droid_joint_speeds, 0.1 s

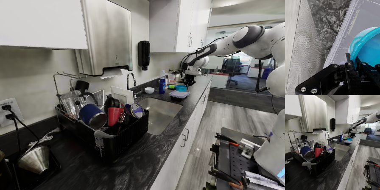R joints -69 55 29 -69 -19 120 31, 515 -571 122, 11 6 -99, 95 27 12, 7. Camera 247 570 441, 54 -77 -34, -82 -58 0

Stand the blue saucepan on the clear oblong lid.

[0.01, 0.03, -0.01, 0.01, -0.01, 0.02, 0.00, 1.00]
